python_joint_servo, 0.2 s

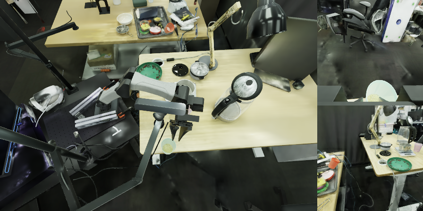R joints -17 134 124 -69 66 65, 411 -272 120, -19 -90 -40, -97 12 19, 28. Camera 318 -453 831, 3 46 -89, 100 -6 0
arm.servo_j([-0.301, 2.335, 2.171, -1.200, 1.145, 1.140])
arm.gripper.move(0.028)

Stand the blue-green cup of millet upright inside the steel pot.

arm.servo_j([-0.313, 2.391, 2.238, -1.229, 1.164, 1.189])
